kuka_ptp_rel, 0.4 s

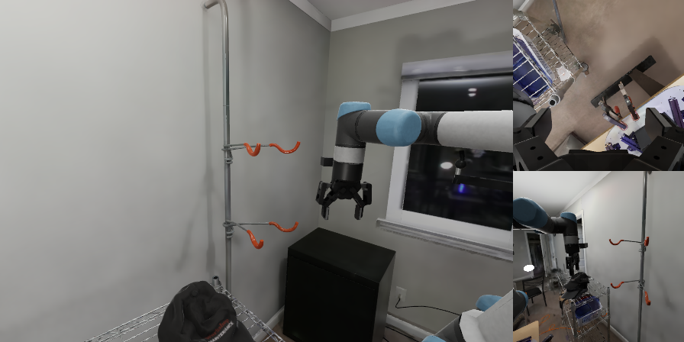R joints -201 -114 113 -90 -89 17, 354 9 330, 3 1 -100, -62 -78 -2, 85. Camera 59 636 576, 70 -69 -18, -70 -71 1

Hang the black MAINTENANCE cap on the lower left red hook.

PTP_REL {A1 14.71, A2 14.19, A3 -9.71, A4 -3.98, A5 -0.13, A6 1.63}
